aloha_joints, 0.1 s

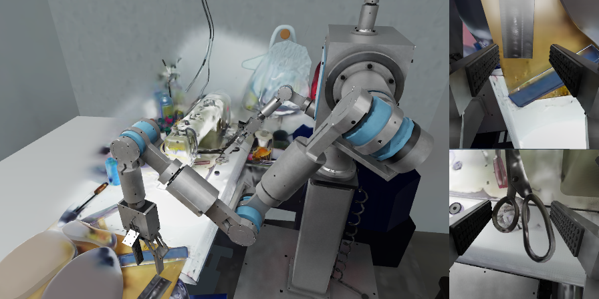R joints 87 -93 -86 -116 12 74 -12, 438 -225 57, 64 19 -74, 17 -98 -11, 68. L joints -120 -90 92 -98 -2 128 -82, 458 456 91, 0 -1 -100, 98 -18 0, 58. Camera 123 890 754, 24 -82 -52, -96 -28 -1
[-2.092, -1.568, 1.605, -1.719, -0.034, 2.239, -1.438, 0.62, 1.524, -1.632, -1.496, -2.031, 0.204, 1.291, -0.211, 0.73]

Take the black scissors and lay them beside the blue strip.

[-2.087, -1.563, 1.600, -1.715, -0.033, 2.239, -1.438, 0.62, 1.458, -1.633, -1.494, -2.149, 0.210, 1.342, -0.199, 0.29]
